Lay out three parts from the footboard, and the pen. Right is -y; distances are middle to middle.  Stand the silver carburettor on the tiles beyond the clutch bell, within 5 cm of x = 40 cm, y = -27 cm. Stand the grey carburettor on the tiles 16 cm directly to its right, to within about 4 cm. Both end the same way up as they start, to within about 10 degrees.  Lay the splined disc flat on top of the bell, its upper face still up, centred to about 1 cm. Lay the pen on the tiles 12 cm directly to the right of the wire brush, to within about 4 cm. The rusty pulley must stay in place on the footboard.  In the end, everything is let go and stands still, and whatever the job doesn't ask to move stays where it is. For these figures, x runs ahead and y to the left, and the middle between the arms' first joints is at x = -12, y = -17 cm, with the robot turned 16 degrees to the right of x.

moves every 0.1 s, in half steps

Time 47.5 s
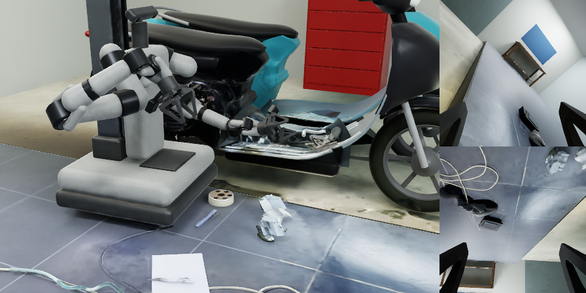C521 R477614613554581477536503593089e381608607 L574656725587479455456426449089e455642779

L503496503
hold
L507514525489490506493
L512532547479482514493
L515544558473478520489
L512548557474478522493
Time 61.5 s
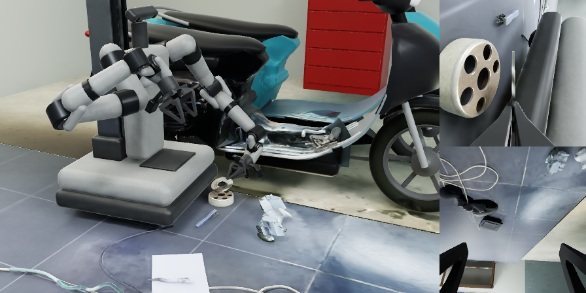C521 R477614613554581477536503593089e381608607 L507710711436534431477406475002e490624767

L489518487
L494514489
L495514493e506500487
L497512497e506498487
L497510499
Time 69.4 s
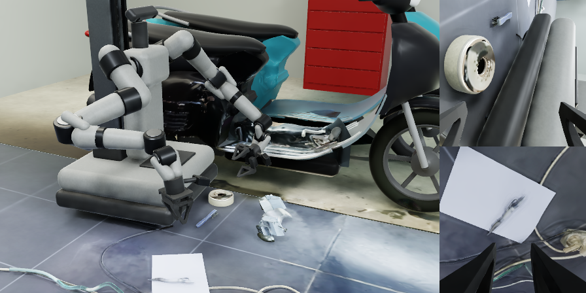C521 R471681568514599499552492415033e385620606 L516700719436534431476406475089e495615768

R482538481501538504500
R480540480502538506500
R481540483504538505500
R484538485503538503500
R486538484503540503500
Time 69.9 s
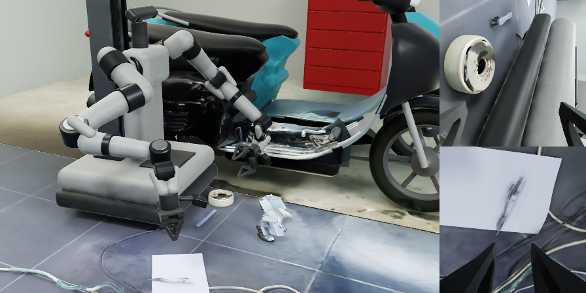C521 R466692564508600497522495403033e390622605 L516700719436534431476406475089e495615768

R487538488504540505500
R490534489504538505500
R493538488503534503500
R493544488503530501500
R492544495503524501500
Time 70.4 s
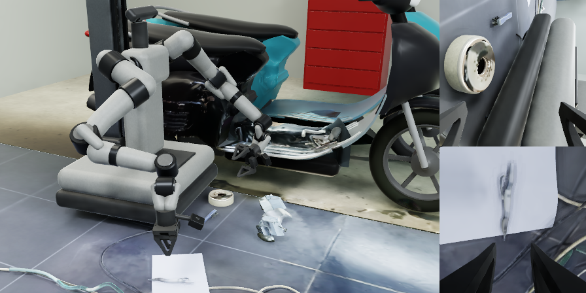C521 R462703562503600499492500400033e397628606 L516700719436534431476406475089e495615768

R497536497501520502500
R501526496499516503500
R503520497499512503500
R501518497501510502500
R499516498501510502500
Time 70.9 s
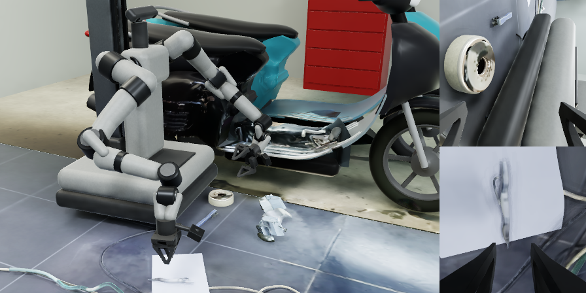C521 R462708562502600500482500402033e402632609 L516700719436534431476406475089e495615768

R499514498499508503500
R500514500499506503500
R500514500501506502500
R497514499501508502500
R499510498
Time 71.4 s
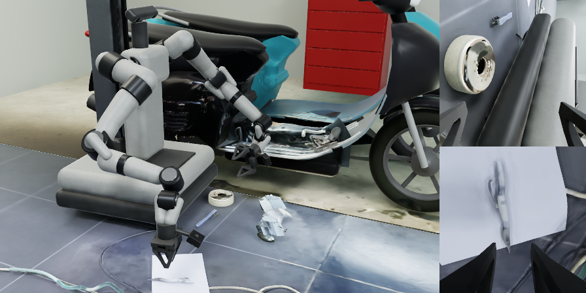C521 R462712561501600501476501403033e405634610 L516700719436534431476406475089e495615768

R500504500
hold
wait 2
R496526508498492501500
R497546516498486501500
R498542518502488499500
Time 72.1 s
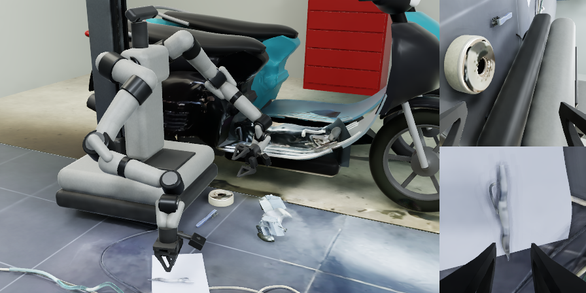C521 R462717563501600500480500402033e405636611 L516700719436534431476406475089e495615768

R493540515503492501500
R498534507500492500500
R503530508
R505522502
R504518499
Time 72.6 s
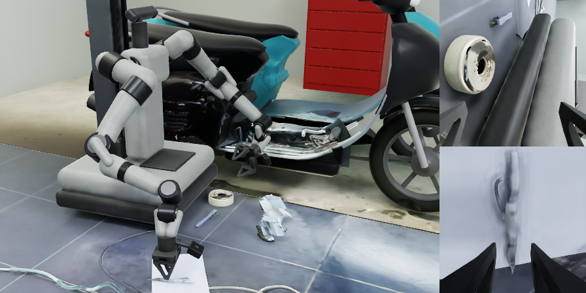C521 R461724564500600501484501401033e406638613 L516700719436534431476406475089e495615768

R504518501
R503512501
R503510501
R504510499
R503514501
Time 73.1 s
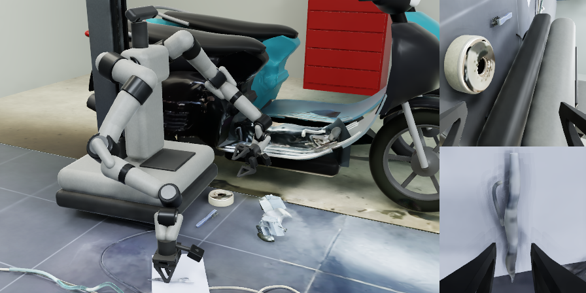C521 R461727565500600501484501401033e407639614 L516700719436534431476406475089e495615768

R503514501
R504512501
R504506499
R504502499
R504502499497498499466
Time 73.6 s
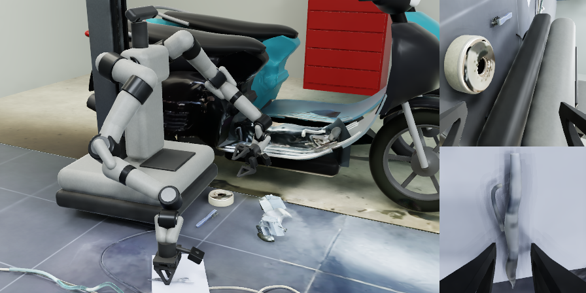C521 R461729565500600501484501401033e408639614 L516700719436534431476406475089e495615768

R502502499498498501466
R503502501500498500482
R501500502502500499491
R500500500500500500491
R500500500500500500491
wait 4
R500484500
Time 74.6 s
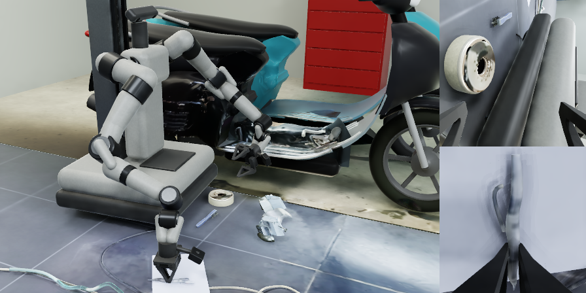C521 R461729564500600500485500401009e408639614 L516700719436534431476406475089e495615768

R500470500
R503456503500498500491
R498456507500498500491
R507460531500486500491
R513466555501476502491
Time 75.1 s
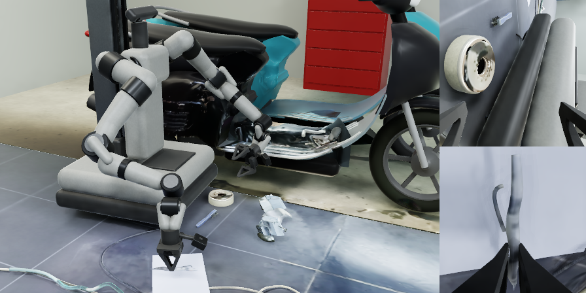C521 R464720567501600498490498401009e404637613 L516700719436534431476406475089e495615768

R515470558503476501491
R514480563503478501491
R514486567501480502491
R518488574501480502491
R508492540499488503491
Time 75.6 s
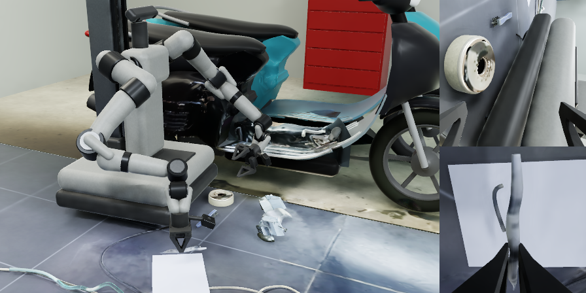C521 R470715586501600502511502401009e400634611 L516700719436534431476406475089e495615768

R509492531496480501491
R513492542496470501491
R526494567500462500491
R528494560497462499491
R524490532495476498491
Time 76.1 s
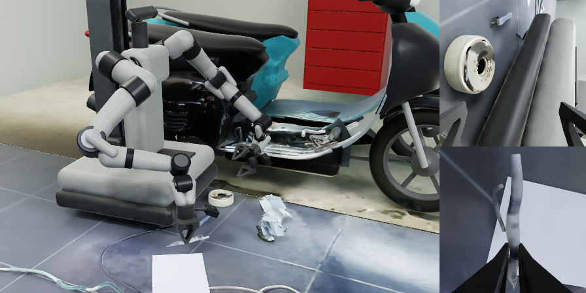C521 R473715600499600502536502407009e400631609 L516700719436534431476406475089e495615768

R524490532495478498491
R525496546496472499491
R525496551499474498491
R529492545499474496491
R533494552497470497491
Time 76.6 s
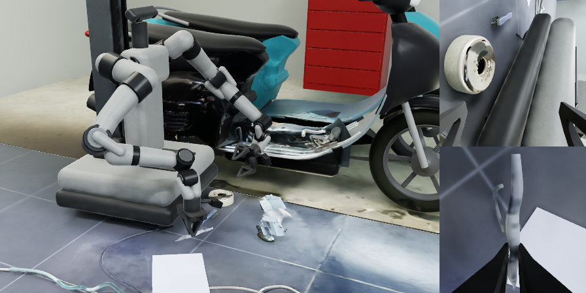C521 R478715611499600500556500417009e405629607 L516700719436534431476406475089e495615768

R526498548499476498491
R524500544499474498491
R526504544497466499491
R527514556502472499491
R526520542499486498491
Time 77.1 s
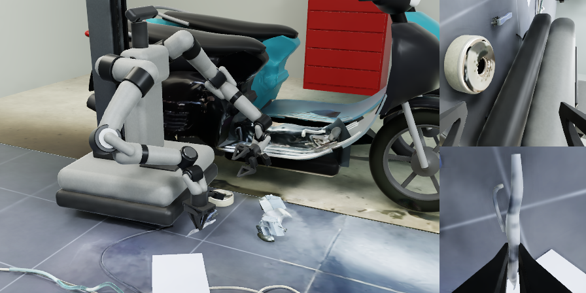C521 R483718624499600499574500433009e411629607 L516700719436534431476406475089e495615768

R520522533499492498491
R515516529502494499491
R511516513
R508518504499496498491
R503518503
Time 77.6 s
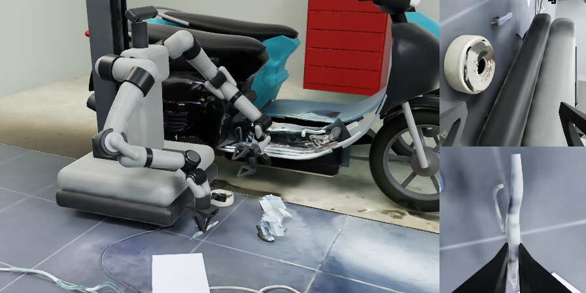C521 R485723629500600500577500436009e414633610 L516700719436534431476406475089e495615768

R503514503
R503514503
R503514503
R503512503
R503512501498498501491
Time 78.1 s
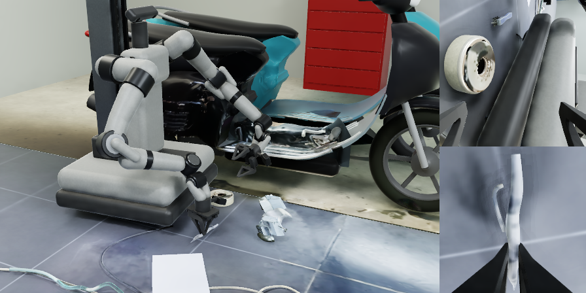C521 R485726630499600500577501437009e415635612 L516700719436534431476406475089e495615768

R504510501
R503506501
R505500502
hold
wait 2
R503504501
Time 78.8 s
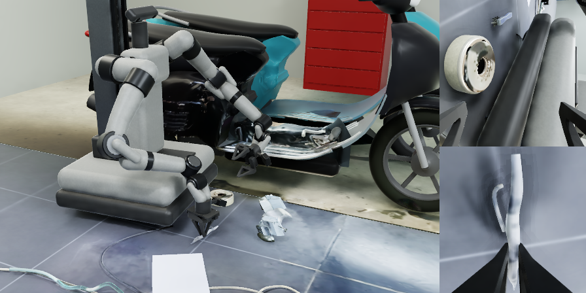C521 R485728630499600500578500437009e415635613 L516700719436534431476406475089e495615768

R501508502
R501510502
R500510500
R501510497
R501510497
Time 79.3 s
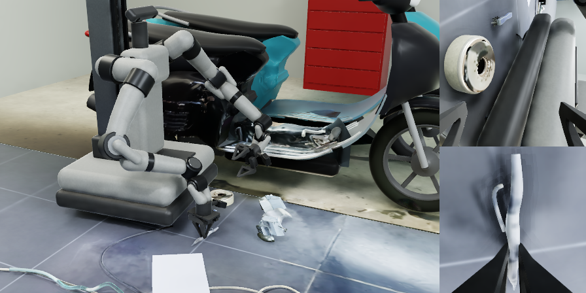C521 R486730630499600500578500438009e416636614 L516700719436534431476406475089e495615768

R500512500
R500500500
R500500500
hold
hold
R497502499500500500524
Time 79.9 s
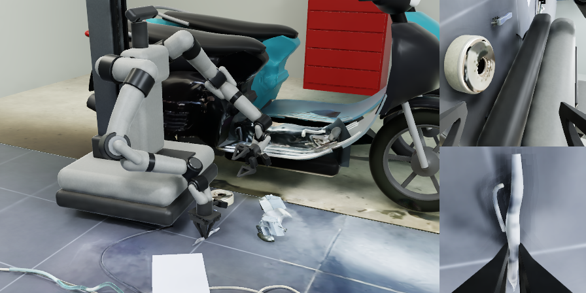C521 R487730630500600499578500438011e416637614 L516700719436534431476406475089e495615768

R497502499500500500524
R499500498500500500520
hold
hold
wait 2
R500466500
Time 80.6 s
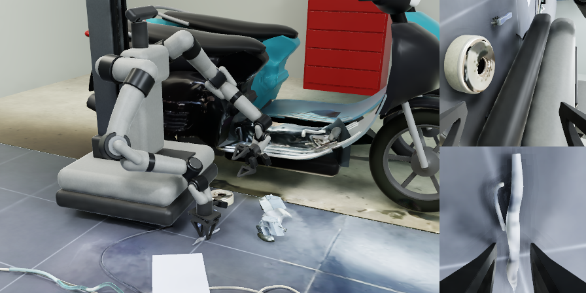C521 R486729630500600500578500438032e416636613 L516700719436534431476406475089e495615768

R500432500
R503412497
R502412493
R494450496
R495484498
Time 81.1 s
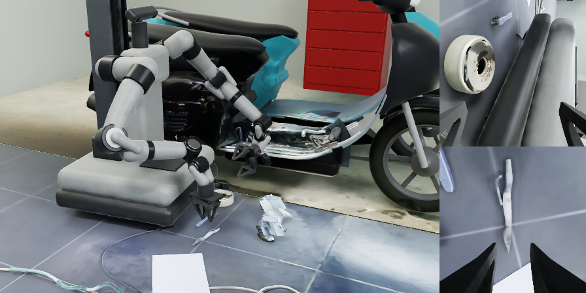C521 R489712630502600499579498438032e416628607 L516700719436534431476406475089e495615768

R490502502
R490504502
R491504503
R491504503
R490502502
R494502500
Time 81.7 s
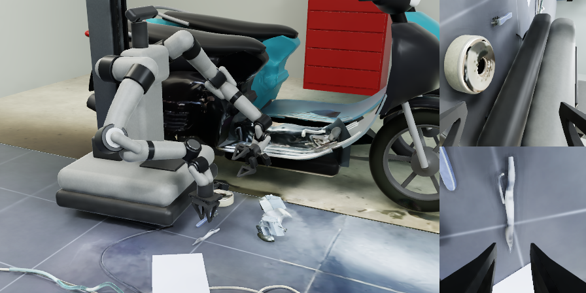C521 R488712630501600499578499438032e416628607 L516700719436534431476406475089e495615768

hold
hold
hold
hold
hold
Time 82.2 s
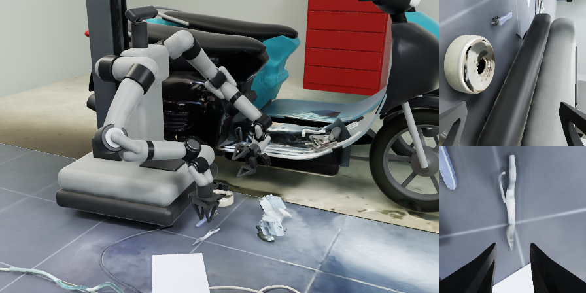C521 R487712630501600499578499438032e416628607 L516700719436534431476406475089e495615768

hold
hold
hold
hold
hold
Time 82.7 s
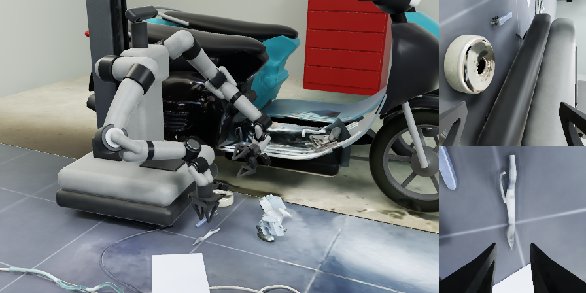C521 R487712630501600499578499438032e416628607 L516700719436534431476406475089e495615768

hold
hold
hold
hold
hold
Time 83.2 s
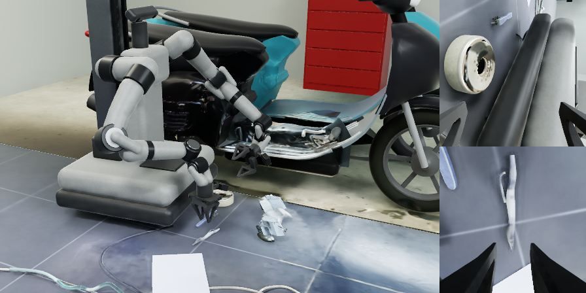C521 R487712630501600499578499438032e416628607 L516700719436534431476406475089e495615768

done
